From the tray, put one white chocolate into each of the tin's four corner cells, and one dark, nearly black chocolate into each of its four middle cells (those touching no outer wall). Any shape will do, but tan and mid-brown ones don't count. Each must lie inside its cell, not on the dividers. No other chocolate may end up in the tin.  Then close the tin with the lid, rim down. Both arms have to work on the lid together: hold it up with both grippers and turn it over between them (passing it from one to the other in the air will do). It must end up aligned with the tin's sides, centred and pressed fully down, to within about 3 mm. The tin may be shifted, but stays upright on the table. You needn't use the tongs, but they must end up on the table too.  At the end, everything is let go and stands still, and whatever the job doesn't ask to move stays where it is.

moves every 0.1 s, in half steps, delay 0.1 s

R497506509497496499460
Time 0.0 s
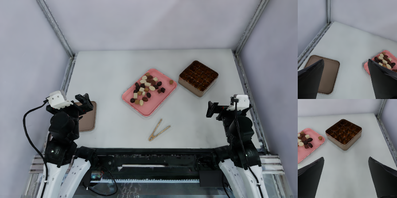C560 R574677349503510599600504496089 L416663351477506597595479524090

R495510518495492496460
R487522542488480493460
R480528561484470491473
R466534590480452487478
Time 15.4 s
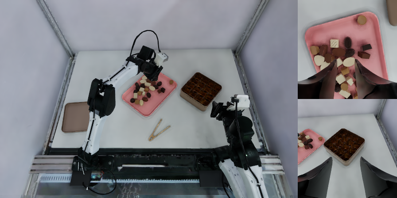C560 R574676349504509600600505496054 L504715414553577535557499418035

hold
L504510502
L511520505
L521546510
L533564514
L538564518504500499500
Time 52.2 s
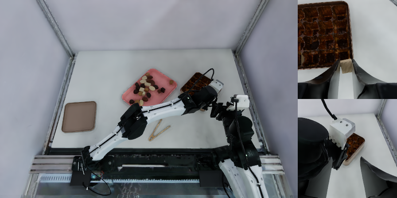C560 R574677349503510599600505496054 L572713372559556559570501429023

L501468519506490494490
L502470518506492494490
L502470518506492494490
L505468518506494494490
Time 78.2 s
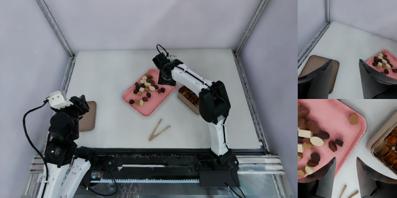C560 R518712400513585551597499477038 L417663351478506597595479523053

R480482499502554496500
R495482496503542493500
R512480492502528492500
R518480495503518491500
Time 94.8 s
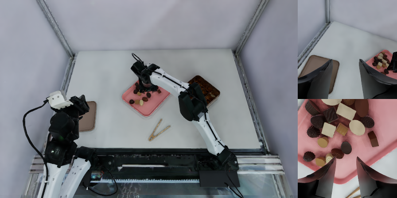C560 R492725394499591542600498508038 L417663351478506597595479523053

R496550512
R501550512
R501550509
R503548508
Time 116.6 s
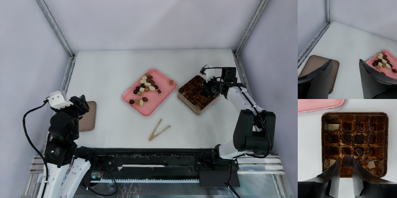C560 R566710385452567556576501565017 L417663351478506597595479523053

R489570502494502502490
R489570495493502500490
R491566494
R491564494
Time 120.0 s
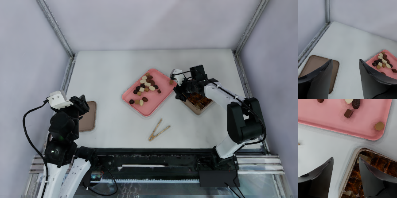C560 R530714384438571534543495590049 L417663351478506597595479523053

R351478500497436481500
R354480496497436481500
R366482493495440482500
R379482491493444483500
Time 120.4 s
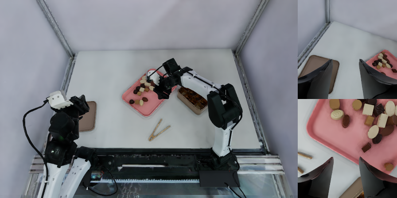C560 R504715384438578509512497599049 L417663351478506597595479523053

R407480490494452484500
R427478488495458489500
R455478487496468491500
R472474490497474495500
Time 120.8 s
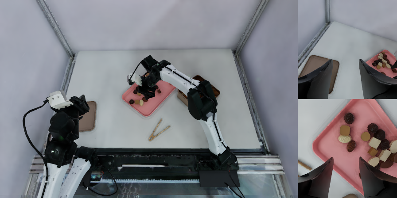C560 R486717384445583493489502599049 L417663351478506597595479523053

R489472491499482498500
R498470497501488502500
R501468497502492503500
R497466502504492507500
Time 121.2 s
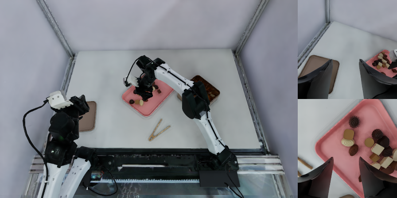C560 R484718383449585486483506598049 L417663351478506597595479523053

R493464507506494508500
R491466508508494509500
R491470508506494508500
R495480503504496507500
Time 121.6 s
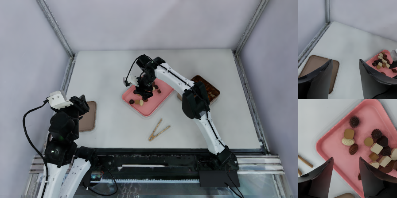C560 R484716383449585486481505598049 L417663351478506597595479523053

R497484502502498506500
R500492500
R500494500
R500494500
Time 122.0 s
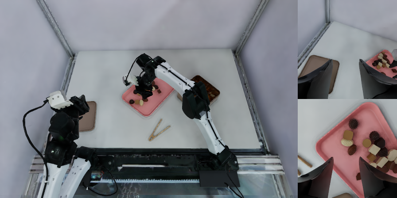C560 R483714383447584486479503598049 L417663351478506597595479523053

R500494500
R501496502
R501496502
R500496500
R500496500
R500496500
R501496502
R500496500
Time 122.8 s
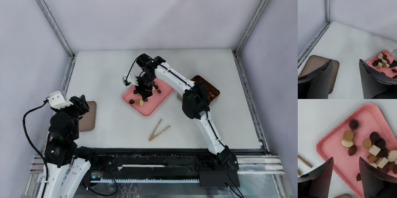C560 R483714383447584486479504598049 L417663351478506597595479523053

R500494500
R500494500
R501494502
R501494502
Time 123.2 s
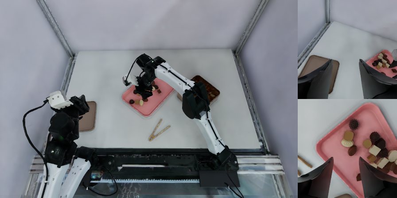C560 R483714383447584486479504598049 L417663351478506597595479523053

hold
hold
hold
hold
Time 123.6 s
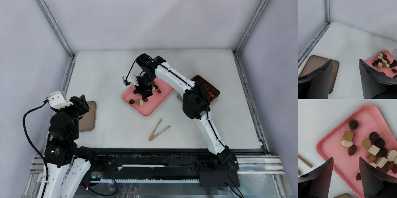C560 R483714383447583486479503598049 L417663351478506597595479523053

R497512499501502497500
R494522499501504494500
R489548498503510486500
R484570498503516479500
R482580498504516478500
R482586498504514478500
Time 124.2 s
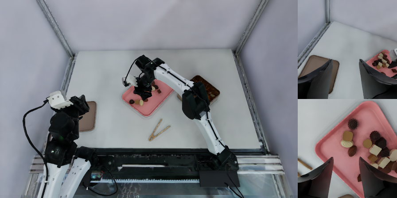C560 R482716383449585489483503599049 L417663351478506597595479523053

R491594501501510480500
R497594507501508483500
R500596507498506487500
R499596503498504487500
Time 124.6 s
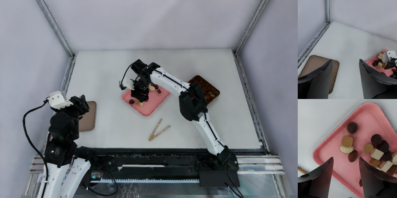C560 R480722382452587493487501599049 L417663351478506597595479523053

R498590501497504488500
R498586501498502489500
R499576498498502489500
R502566496498500489500
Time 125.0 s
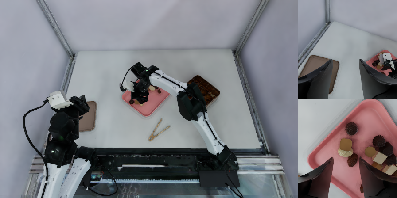C560 R479727383452588494489501599049 L417663351478506597595479523053

R502558496498500489500
R502556496498500489500
R503556493497500488500
R504556492497500488500
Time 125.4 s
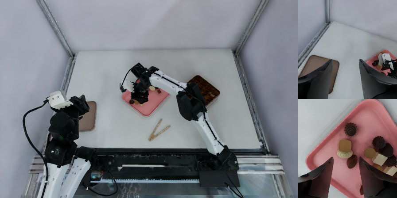C560 R479728383452587494489500599049 L417663351478506597595479523053

R504552492495500489500
R504534495497500492500
R503512501
R502496503
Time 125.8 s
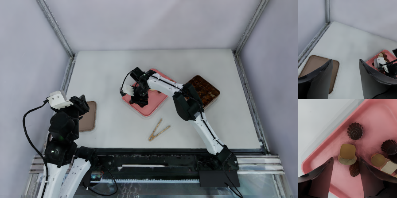C560 R479736382457590492488503599049 L417663351478506597595479523053

R501492504
R501492504
R501492504
R501492504
R501492504
R499492503
R499492503
R499492503
R499494503
R499492503
R499494503
R499494503
R499494503
R499494503
R501494502
R500494500
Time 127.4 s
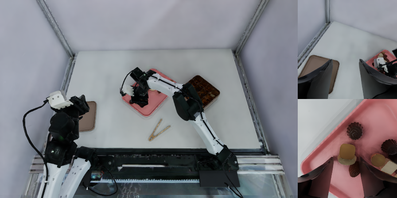C560 R480736382457590493489503599049 L417663351478506597595479523053

R500494500500500500460
R499494498498500501460
R499494498499500503462
R497494499499500503463
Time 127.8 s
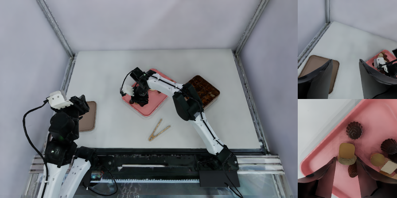C560 R480736382457590493489502599039 L417663351478506597595479523053

R496494498498500501463
R496494498
R496494498
R497494499
R497494499
R497496499
hold
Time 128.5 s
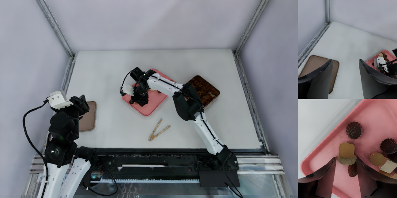C560 R480735383457590493489502599039 L417663351478506597595479523053

hold
hold
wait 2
R498490501502500503490
R498478501503500505490
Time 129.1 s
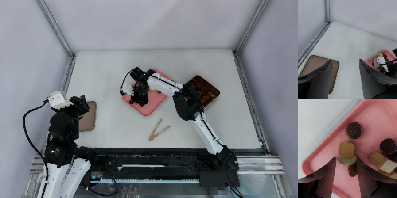C560 R479735382457590493489503599039 L417663351478506597595479523053

R496446505508500509490
R494418509513500513490
R510400515517502515490
R528396520516504513490
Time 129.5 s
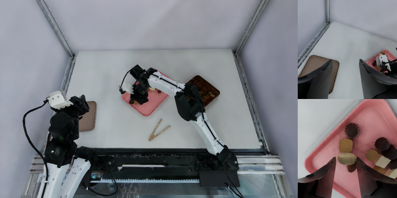C560 R478728383454588496489499599039 L417663351478506597595479523053

R569424528509510506490
R606456540503514501490
R645490545493520493490
R662506546489520488490
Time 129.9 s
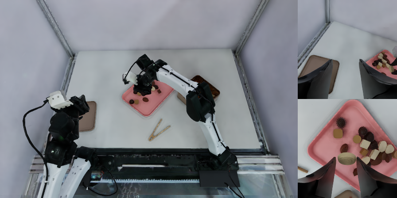C560 R486712388447585505496491600039 L417663351478506597595479523053

R666504544489518488490
R661498537491516489490
R659494534491514489490
R660496531491512489490
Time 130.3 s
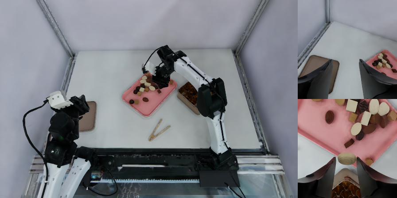C560 R511710398451587509510495599038 L417663351478506597595479523053

R660502531489512491490
R656502536492512491490
R652508541493512493490
R649524540490512492490
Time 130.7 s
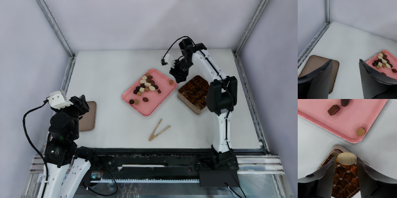C560 R536706405455589513522497597038 L417663351478506597595479523053

R636546535484510491490
R624566528480510492490
R603570518480506492490
R584564511483504492490
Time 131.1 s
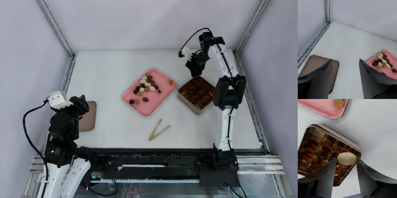C560 R558706413459589517533497594038 L417663351478506597595479523053

R562550507487500494490
R545544503489498495490
R528542498489496495490
R518544495488496496490
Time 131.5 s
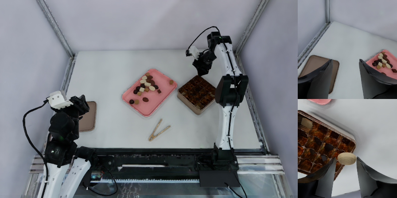C560 R567708415460590517536499593038 L417663351478506597595479523053

R511544495488496496490
R511544495489496495490
R511544495489496495490
R511544495489496495490
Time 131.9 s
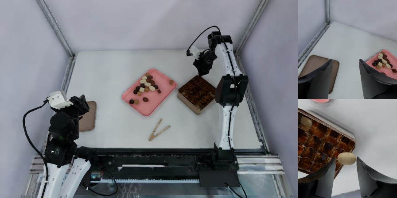C560 R567708416460590516535499594038 L417663351478506597595479523053

R510540493491498497490
R511530495492498496490
R509512496
R507504496
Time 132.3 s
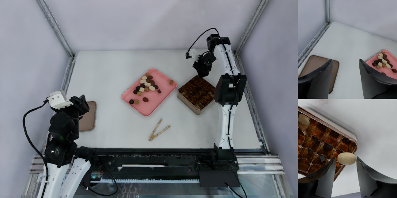C560 R568713415461591512534503594038 L417663351478506597595479523053

R502502496
hold
hold
hold
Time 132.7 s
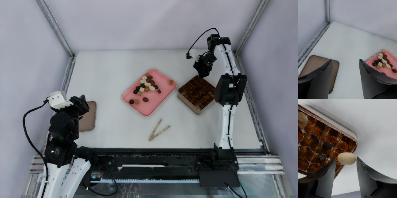C560 R569713415462592511534502594038 L417663351478506597595479523053

R494512499
R488520501
R484534506
R480538513
R483536518508502502490
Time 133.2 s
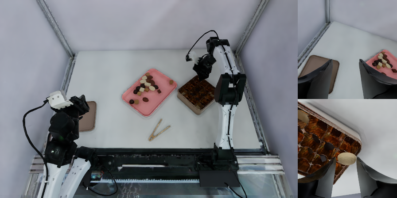C560 R569718413462592508534506594038 L417663351478506597595479523053

R484528520510502501490
R483516521511502502490
R485506524513502501490
R484504523513500501490
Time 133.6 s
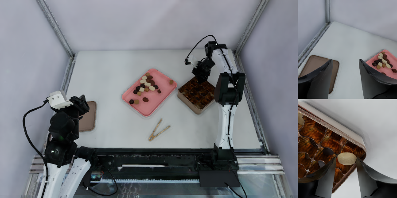C560 R569724413462592507534507594038 L417663351478506597595479523053

R486498522510500501490
R486494522510500501490
R486494522510500501490
R486494522510500501490
R486492522510500501490
R487492520510500501514
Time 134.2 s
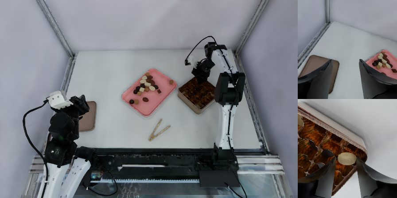C560 R568725413462592507534507594038 L417663351478506597595479523053

R488494518510500501505
R490494514507500500505
R494494509
R496492505
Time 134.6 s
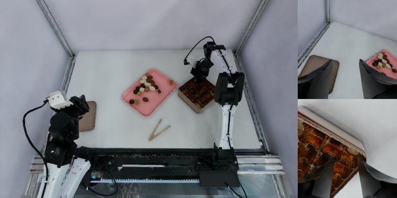C560 R567725415462592510534504594044 L417663351478506597595479523053

R498492504
R497492502
R498482504506500501500 L499504506495498496473
R499470503507500500500 L498508511491494494473
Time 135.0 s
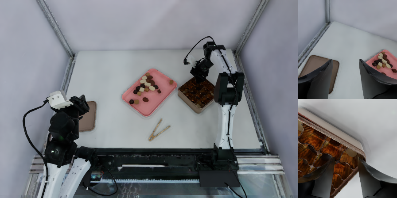C560 R567725415462592511534503594044 L417663351478506597595479523050

R500444500513502501500 L496518522480488484479
R502420499517502501500 L490524533472480476500
R503408486521512503500 L483532543462470465500
R503410476522522507500 L474544548455460458500
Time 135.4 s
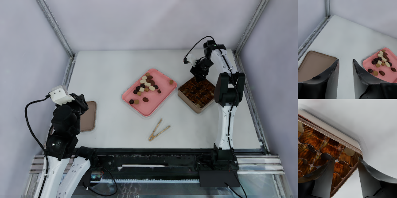C560 R566721416462591516535499594044 L417666355476517596593476528027

R504432452519538514500 L467556551451450455500
R504448445519550518500 L465564549450442454500
R506458436523564523500 L462572544454436456500
R508454440527574526500 L457574540456430459500
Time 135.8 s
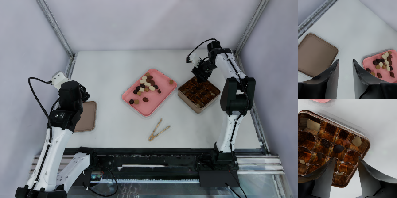C560 R566713406462588528549494587044 L415674366464547581579469553027

R511448445530580528500 L448580534458424465500
R513444451533584528500 L443582530458420470500
R514448452533586528500 L439584524461418478500
R515454450530586528500 L437588518461416485500
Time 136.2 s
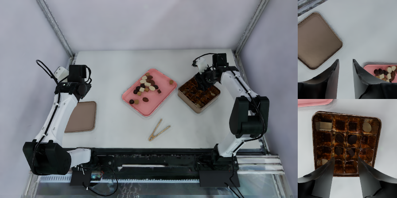C560 R566708392467580550577492564044 L409688376453572551551475582027

R512460453528578527500 L437588506464420493500
R511464459524572525500 L437582496466426499500
R515472468520564523500 L442566485471436503500
R516478473517556518500 L447550482476444507500
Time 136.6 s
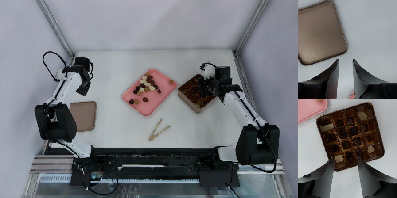C560 R566702381479569569594496533044 L403704382447583519518489598027

R515488483512544514500 L456532481479458509500
R514492488508534509500 L464518478482468509500
R513496498504524507500 L469504475485478510500
R513500501502516503500 L475494473488486511500
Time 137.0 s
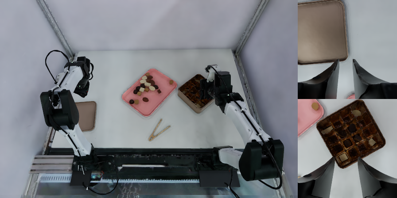C560 R566700378488564576599501515044 L399712384446584503500496600027

R512502504503510501500 L477488472489490509500
R509502503502508499500 L478488474489492509500
R509502503502506499500 L479488476489494509500
R509502503 L478488478489494509500
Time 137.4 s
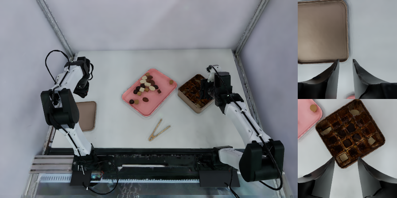C560 R567700377490564576599502512044 L399712383446584501497497600027

R507502503 L481492479491496508500
R507502503 L486496483493498507500
R504500502 L494500487495500503500
R504498502 L498502494
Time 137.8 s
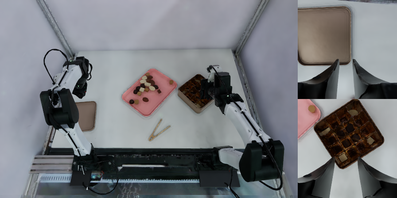C560 R567700378491564577599501510044 L396711381443582497494499600027

L501502497
L502504499
hold
L502504499
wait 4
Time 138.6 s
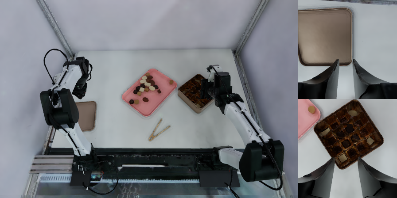C560 R567700378492563577600501510044 L396711380442582496494500600027

hold
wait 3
L498510504
L493522507
L479552516
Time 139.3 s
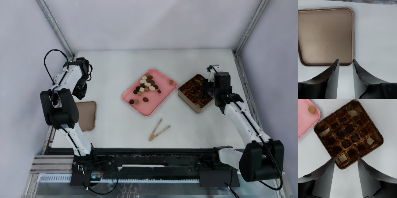C560 R567700378492563577600501510044 L396712380442582496494501600027

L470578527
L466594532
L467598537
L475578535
